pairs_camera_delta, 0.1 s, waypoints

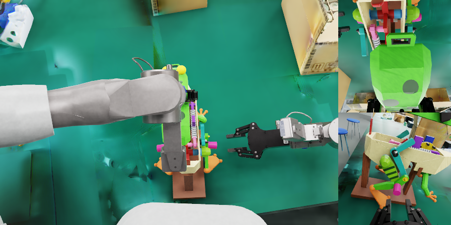R 159 78 992, -95 13 28, -5 -96 26, 27. L 13 -36 886, 6 -4 100, -100 5 7, 60. Camera 1010, -6 -48 -88

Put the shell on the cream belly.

R: position x=+0 y=+0 z=+0 rotation rx=-0.1 ry=+0.5 rz=-0.1 grip=-1 | L: position x=+23 y=+22 z=+3 rotation rx=-0.2 ry=-1.6 rz=-0.2 grip=-12
